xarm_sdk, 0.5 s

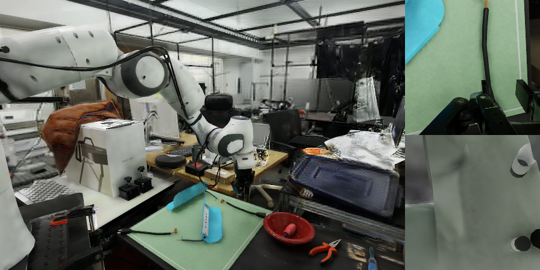R 765 57 87, 15 6 -99, 97 17 15, 38. Camera 146 -540 552, 55 80 -23, 82 -57 -2
arm.set_servo_cartesian([765.3, 56.6, 86.7, 171.1, -2.1, 100.0])
arm.set_gripper_position(362)

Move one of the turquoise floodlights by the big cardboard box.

arm.set_servo_cartesian([663.7, 62.5, 139.4, 181.4, -3.5, 74.8])
arm.set_gripper_position(364)
